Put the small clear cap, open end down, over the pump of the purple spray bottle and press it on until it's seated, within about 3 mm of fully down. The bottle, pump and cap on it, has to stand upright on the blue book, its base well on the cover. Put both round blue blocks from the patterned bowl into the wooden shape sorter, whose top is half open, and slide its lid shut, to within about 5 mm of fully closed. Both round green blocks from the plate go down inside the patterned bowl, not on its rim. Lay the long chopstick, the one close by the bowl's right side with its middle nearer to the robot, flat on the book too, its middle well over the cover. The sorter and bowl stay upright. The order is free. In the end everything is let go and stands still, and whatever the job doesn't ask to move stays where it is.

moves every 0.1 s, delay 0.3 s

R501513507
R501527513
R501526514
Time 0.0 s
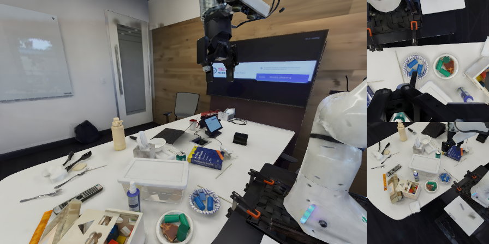C519 R526509357514597482423499437088e627447322

R501533518500498500500
R502537522501497501500
R502538524502496501500
R503542526502496501491
R504544526502496501491
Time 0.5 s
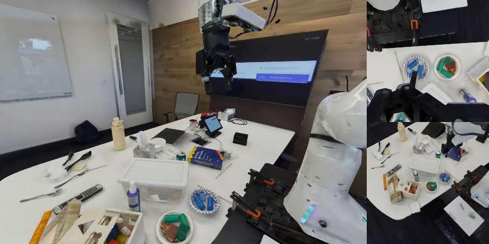C519 R526517360514597481423499437088e626446323

R504542525502496501493
R504543526502496501487
R503543526502496501487
R503541525502496500490
R503542526501496500487
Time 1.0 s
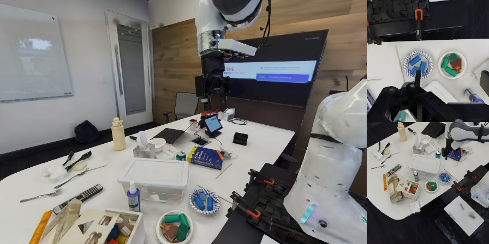C519 R527533367514597482425499434076e623445325

R503543527501496500487
R503541526501496501490
R503543526501496501487
R503544526502496501487
R503541525502496500490
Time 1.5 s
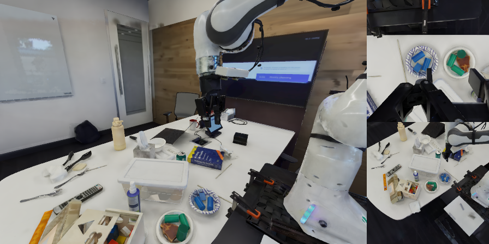C519 R528548375514598483427499432053e617444329

R503542526502495500487
R502543527501495500487
R502542526501496500490
R502543526501496500500
R502544527501496500500
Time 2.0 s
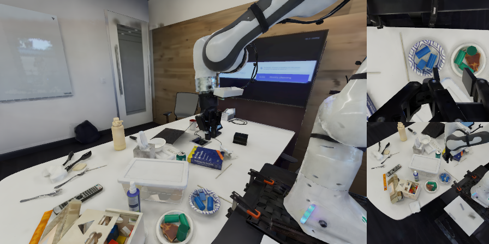C519 R528563382514598485429499429027e609442336

R502542526501495501500
R503543526501495501500
R503545527501495500500
R503543526502496500500
R502544526501496500500
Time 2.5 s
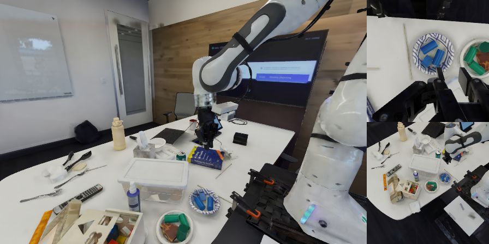C519 R529578390514598485432499427026e599442345

R501544527501496500500
R500542527501496501500
R499543529501495501500
R499544530501495501500
R498542529501495500500
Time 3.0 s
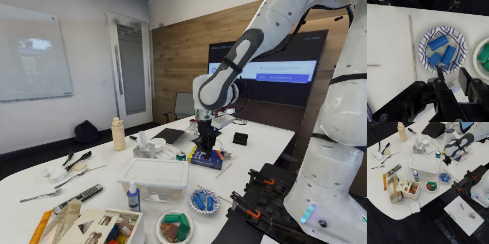C519 R530594397514598487434499425026e588445356

R498544530501496500500
R498545530501496500500
R498544529501496501500
R498545529501495501500
R498544528501496501500
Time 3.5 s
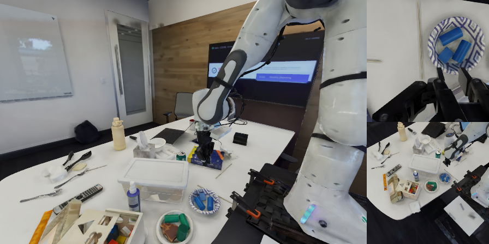C519 R531609405514598488437499422026e578452368

R498541527501496500500
R498532522501496500500
R497528519501497500500
R497523517
R497520515
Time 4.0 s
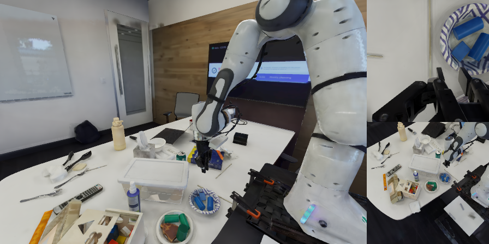C519 R531623412515598488439499421026e570460379

R498518514
R499515513
R499513512
R499512511
R499511511
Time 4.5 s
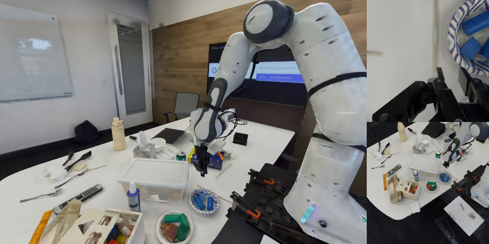C519 R531630414515598488439500420026e565466384

R499511511
R499508510
R499505510
R499503509
R499501508
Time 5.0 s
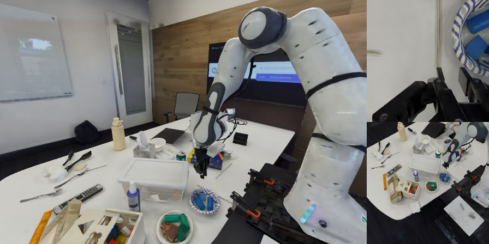C519 R531634415515598488439500420026e564469386

R500501508
R500501507
R500501506
R500501504
R500500502
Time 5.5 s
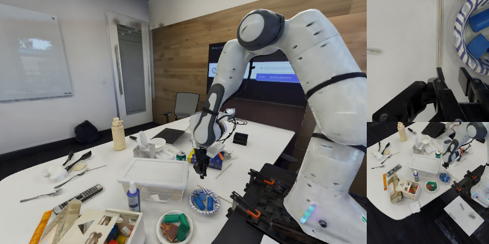C519 R531635416515598489440500420026e563470386

hold
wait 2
R500515500
R499528500
R499538500
R500534501
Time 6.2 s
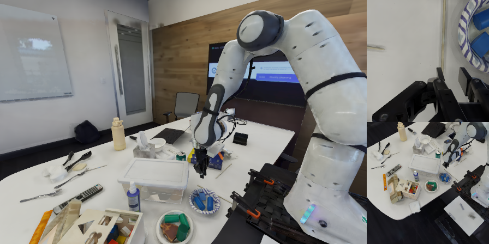C519 R531635418514598489441500419026e563472388

R499532501
R498527502
R498523502
R498520502
R499517502
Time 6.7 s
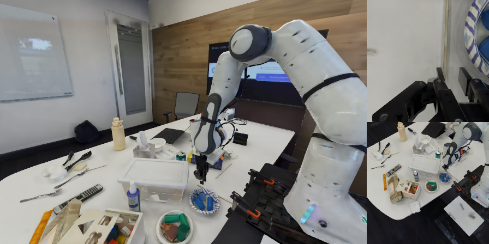C519 R531646417514598489441499419026e559479392

R499513502
R499511501
R498509501
R498508501
R499507501
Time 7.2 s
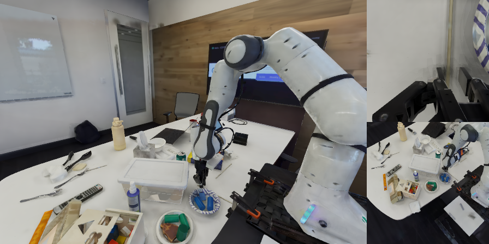C519 R531652418514598489441499419026e557485394

R499506500
R500506499
R500500500
hold
hold
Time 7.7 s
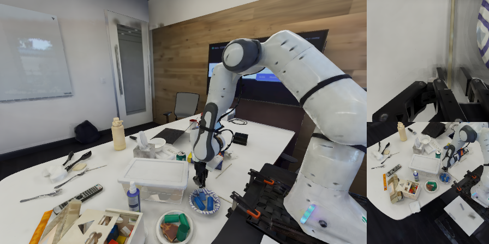C519 R531654418514598489441499419026e556486395

hold
hold
R500499500
R500499500500500500474
R500499499500500500474
R500499499500500500478
R501499499499501500488
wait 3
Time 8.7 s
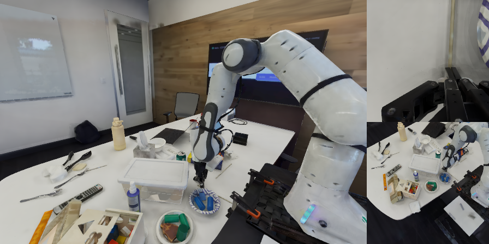C519 R531654418514598489441500419003e556486394

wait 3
R499499498
R499492497
R499485497
R504478510500499500498
R509471523500498500498
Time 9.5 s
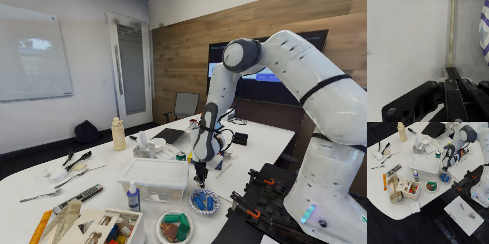C519 R531654418514598489441499419002e557486395

R512471527500497499498
R513473535499495499498
R512476540499494499498
R509481541500493499498
R505483544500493500498
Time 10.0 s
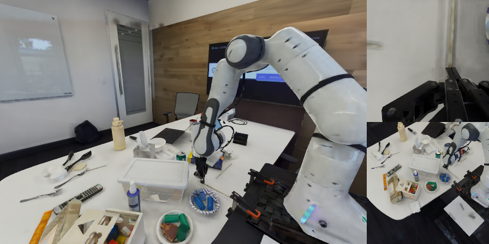C519 R533648425514598489441499419002e560483396

R503485546500492499498
R501487544499493499498
R499487546499493499498
R497489547499492499498
R496492546500492500498
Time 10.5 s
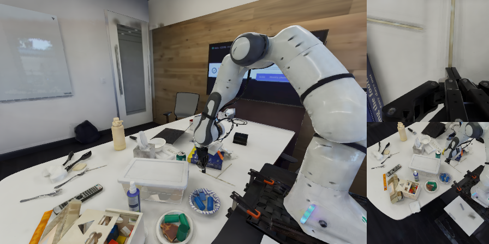C519 R535642441514599490446500416002e566481399

R494495547499492500498
R493497547499493500498
R492498545499493500498
R491499547499493500498
R491499549499492499498
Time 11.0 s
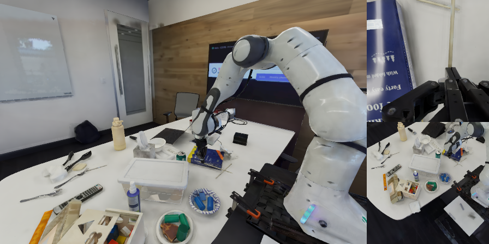C519 R535637458515599492451500413002e569483402

R490499547499492499498
R490500549499492500498
R489501550499492500498
R490501548499493500498
R491503550500493500498
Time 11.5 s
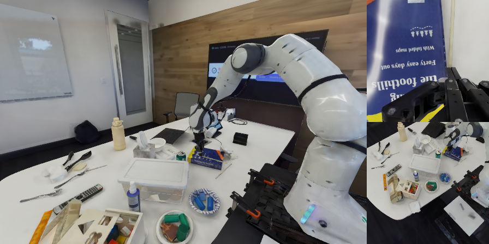C519 R533635474516598493457500410002e570489407

R491504551500492500498
R491504549500492500498
R491509546499494500498
R492512541499495500498
R493514535499496500498
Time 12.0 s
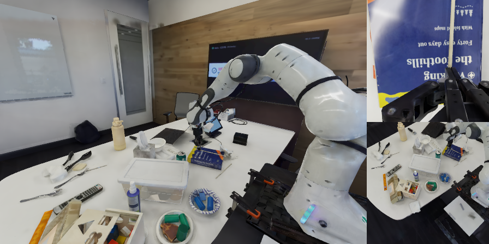C519 R533633491516599494462500407002e571499411

R493515529500496500498
R492512522500496500498
R491513514500497501498
R491512508499497501498
R491511504499497500498
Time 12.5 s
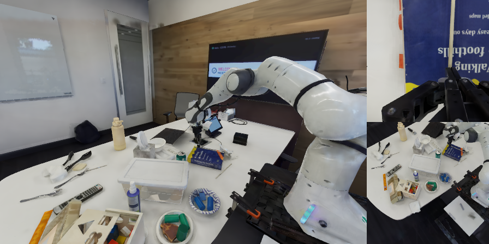C519 R533636503517598494464500407002e571510415

R492510502499497500498
R492509502499497500498
R492508501499497501498
R492508501500497501498
R492507500500497501498
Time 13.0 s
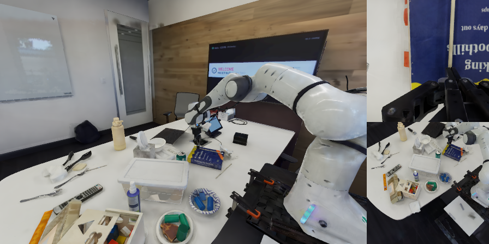C519 R533639504517598494464500407002e571516415

R492507500500497501498
R492505501500497501498
R491504502500497501498
R491503502500497501498
R492502501500497501498
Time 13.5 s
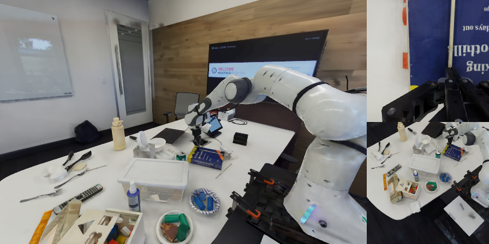C519 R533641504517598493464500407002e571518415

R492502501500497501498
R492502500500497501498
R493502500
R495502500
R497501500
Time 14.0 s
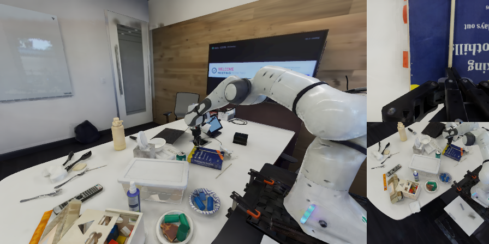C519 R532642505516598494465500406002e571519415

hold
hold
hold
hold
hold
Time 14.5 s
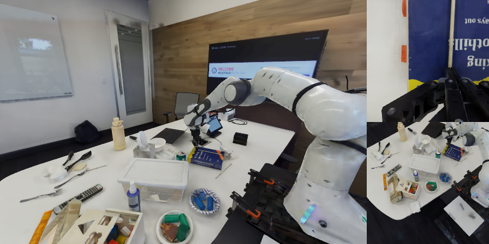C519 R530642505516599494466500406002e571520415

R501500500500500499524
R501500500500500499524
R501500500500500499521
R502500500500500499511
hold
hold
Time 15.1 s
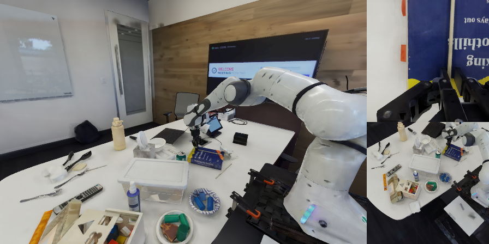C519 R530642504516599494467500406025e571520415

hold
hold
hold
hold
hold
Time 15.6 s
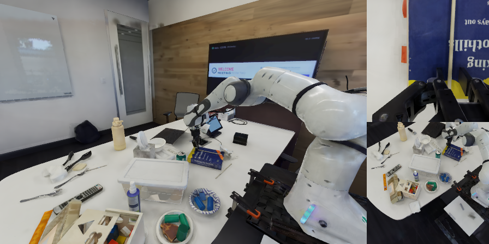C519 R531642505517598494467500406027e570519415

hold
R499485500
R499470500
R491460485
R483453469499502501500
R478457454499503501500
R476463446499505501500
R479471447500505502500
R481477447500506503505
R482479447501506504505
